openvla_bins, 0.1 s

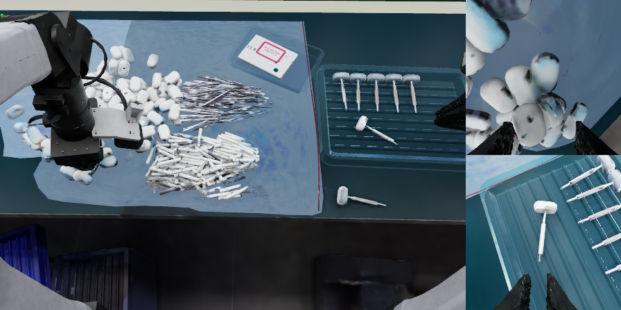R 338 -60 524, -63 12 77, 44 -76 48, 14. L -253 -1 565, -19 49 85, 23 86 -45, 46. Camera 557, -1 -42 -91

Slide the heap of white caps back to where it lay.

128 128 128 128 128 128 38 128 129 129 129 128 128 124
